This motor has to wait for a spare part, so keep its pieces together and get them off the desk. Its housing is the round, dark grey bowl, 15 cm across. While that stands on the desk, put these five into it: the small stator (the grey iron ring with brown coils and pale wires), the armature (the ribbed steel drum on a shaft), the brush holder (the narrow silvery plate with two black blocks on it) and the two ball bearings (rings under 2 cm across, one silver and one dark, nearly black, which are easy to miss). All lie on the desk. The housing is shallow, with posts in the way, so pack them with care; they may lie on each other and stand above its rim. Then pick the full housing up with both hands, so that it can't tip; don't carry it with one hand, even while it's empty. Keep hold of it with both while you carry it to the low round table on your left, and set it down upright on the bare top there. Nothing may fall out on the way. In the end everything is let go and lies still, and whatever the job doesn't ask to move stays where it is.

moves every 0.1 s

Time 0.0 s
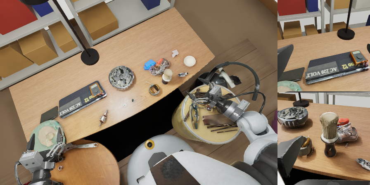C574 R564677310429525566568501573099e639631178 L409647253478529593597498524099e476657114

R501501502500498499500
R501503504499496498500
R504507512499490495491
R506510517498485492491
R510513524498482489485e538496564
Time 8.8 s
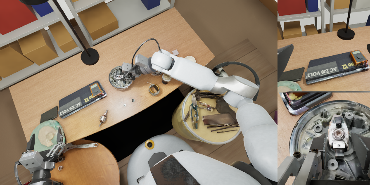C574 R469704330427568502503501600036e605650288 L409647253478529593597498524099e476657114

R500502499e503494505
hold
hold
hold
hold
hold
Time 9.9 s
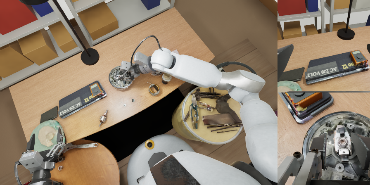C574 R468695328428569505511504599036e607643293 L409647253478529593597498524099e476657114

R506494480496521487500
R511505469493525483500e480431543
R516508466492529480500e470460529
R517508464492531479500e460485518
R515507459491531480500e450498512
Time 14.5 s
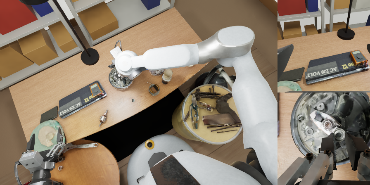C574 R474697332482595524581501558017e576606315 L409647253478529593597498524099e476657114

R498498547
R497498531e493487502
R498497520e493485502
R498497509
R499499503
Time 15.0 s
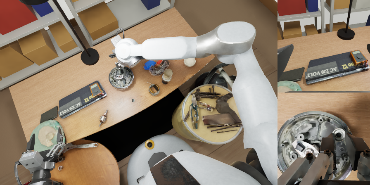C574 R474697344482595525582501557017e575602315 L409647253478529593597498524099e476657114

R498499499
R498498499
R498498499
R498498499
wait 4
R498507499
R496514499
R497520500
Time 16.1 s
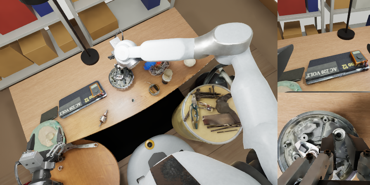C574 R472700343481595525582501558017e573603315 L409647253478529593597498524099e476657114

R499520501e491500499
R500518501e492497500
R502516503
R502510503
R502506502
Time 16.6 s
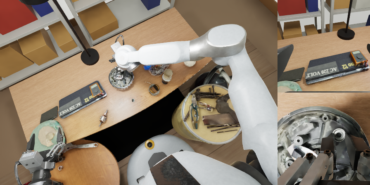C574 R472707343481595524582501558017e570604314 L409647253478529593597498524099e476657114

R500502502501500500514e496492501
R500502502501500500507e495489501
R501500502501500500505
R501500502
hold
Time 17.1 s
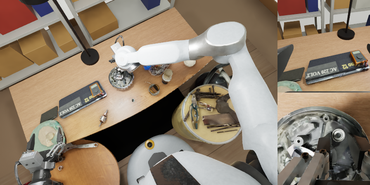C574 R472707343481595525582501558024e569601315 L409647253478529593597498524099e476657114

R501500502
R501500502
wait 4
R500492500
R500485500
R502471493
R503463485
R508473465500499500505
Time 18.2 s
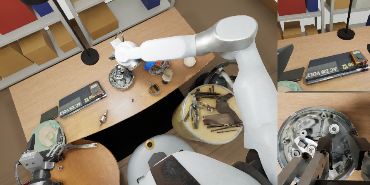C574 R474696340482595526583500556024e573596315 L409647253478529593597498524099e476657114

R515489448500499500505
R520501437498498500508
R520502437499498500506
R520511439499498500507e513519499
R519519439499498499505e509526498
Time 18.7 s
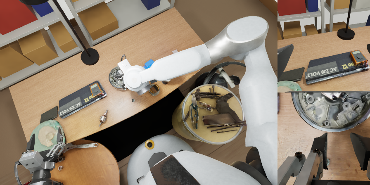C574 R484697314482595527582500557035e580598316 L409647253478529593597498524099e476657114

R517529449
R512533457
R510529471
R507521480
R501509492
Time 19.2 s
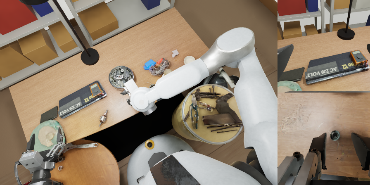C574 R489710299482595526582500557036e580608314 L409647253478529593597498524099e476657114

R501504495
R499500498
hold
R499500498
R499500498
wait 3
R499506500
R499512500
R501519501
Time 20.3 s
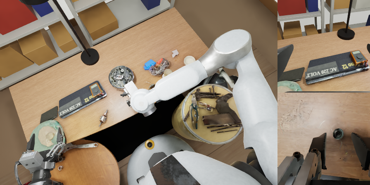C574 R488713298482595526582500558036e579610314 L409647253478529593597498524099e476657114

R501522501
R501519501
R501516501
R501509501500500500464
R501504501500500500464
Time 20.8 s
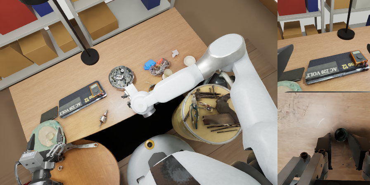C574 R488720298482595525582500558021e578613313 L409647253478529593597498524099e476657114

R501501502500500500475
R501501502500500500485
R501501502500500500485
R501501501500500500485
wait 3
R501494501
R501487501
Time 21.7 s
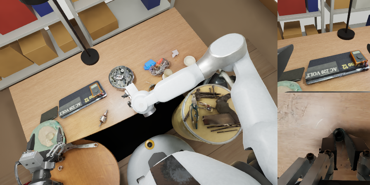C574 R489719299482595525582500558016e579612313 L409647253478529593597498524099e476657114

R496472508
R491460514
R487453524
R487452527e508481503
R484462538e505487502
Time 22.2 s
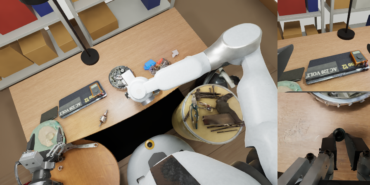C574 R486701308482595525581500559016e581603315 L409647253478529593597498524099e476657114

R481472546
R481485552
R480493554
R482498549
R484498545
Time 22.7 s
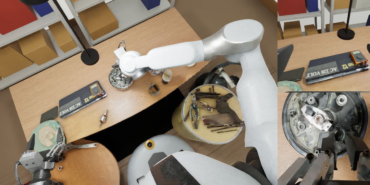C574 R478697332482595525581500558016e579600315 L409647253478529593597498524099e476657114

R488497531
R492497520
R494497508
R495497502
R495497499
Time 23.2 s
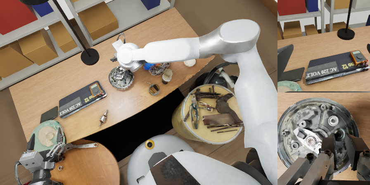C574 R476697339482595525582500558016e576600315 L409647253478529593597498524099e476657114

R496497499
R496497499
R496497499
R497497499
R498498500
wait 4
R500507501
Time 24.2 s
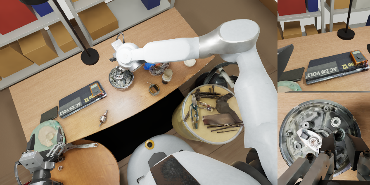C574 R475697339481595525581501558016e576600315 L409647253478529593597498524099e476657114

R500515503
R502521502
R503522502
R502519501e493500500
R502518500e493498500
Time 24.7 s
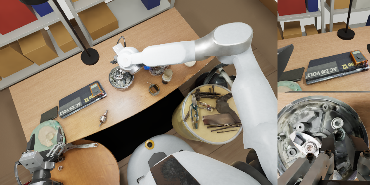C574 R474705340481595525581501558016e574603315 L409647253478529593597498524099e476657114

R503511501
R503506501
R502504501500501499514
R502504500500501499506
R502504500e497493501
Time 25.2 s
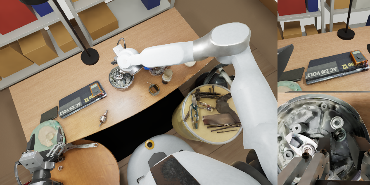C574 R475707340482595525582501558023e573603315 L409647253478529593597498524099e476657114

R502503500e498493501
R502501500
R502501500
hold
hold
hold
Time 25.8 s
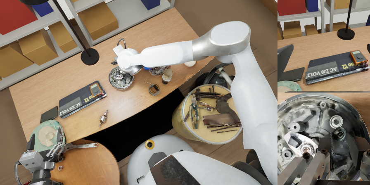C574 R475707340482595525582500558022e572601315 L409647253478529593597498524099e475656114

R500493500 L501502501499501500500
R500486500 L503504501497501500500
R503473498 L509513504491504501495e471476485
R506464496 L514518507487507502495e455466482
R518472488502499502514 L521527509481510502490
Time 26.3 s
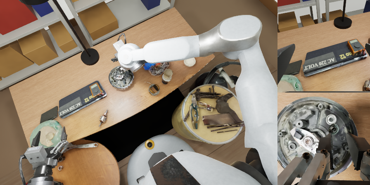C574 R478697339482595526582500557024e577596315 L413653255484542589599503517094e461645111

R530486479503498503514 L524532510478511502493
R540499471503497502521 L525530512477513502489e407412502
R539500470503497502514 L524535509476513502493e405398520
R539501470503498502520 L521537508476512503489
R539501471503498502514 L521536509476512503493
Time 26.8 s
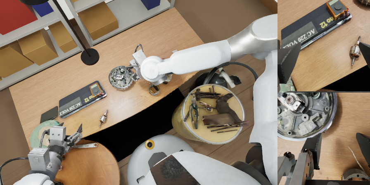C574 R497695328477592532581500558053e598594314 L426670261500575566599507492079e421605123

R537504471502498502520 L519534509476512503489
R536506472502498502514e540511487 L516533509476511504493
R531507476501498501509e533512488 L516534508476511504489
R525508478 L518534510477512504492
R521508483 L516534511477511503489e512456611
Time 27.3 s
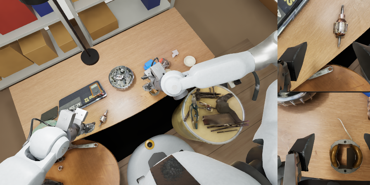C574 R512697318474590534580501560070e615597308 L438687265506596528595503468064e406566172

R522511483 L515534511477511503493e524467610
R518510486 L510537513487506503495
R515508488 L512541514497501501500
R508505493 L510533508e511508537
R503502496 L507521506e515496532
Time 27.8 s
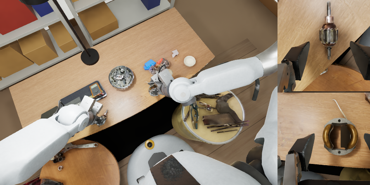C574 R520701313474591534580501560070e621598305 L446704270506599512592499460058e413562207

L499509503
L498503500
hold
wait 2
L501506501
L502511501
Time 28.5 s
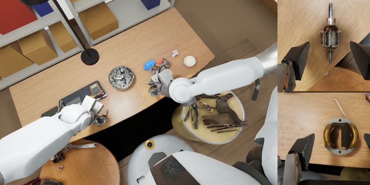C574 R519701313474591534580501560070e621598305 L446707270505599512592500460058e415562211

L503514500e510500518
L502515501e512499520
L500515499
L499516499
L500514499
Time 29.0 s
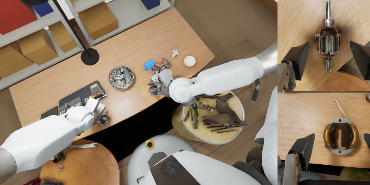C574 R519701313474590534580501560070e621598305 L447715270506599512592500461058e418565218

L499511501e506503511
L499507501500500500460e507499511
L499503500500500500460
L500501499500500500460
L501500500500500500464
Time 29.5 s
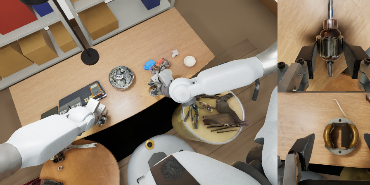C574 R519701313474590534580501560070e621598305 L446717271505599513592500461037e420565221

L501500500500500500464
L501500500500500500464
L501493501
L502485502
L507473515
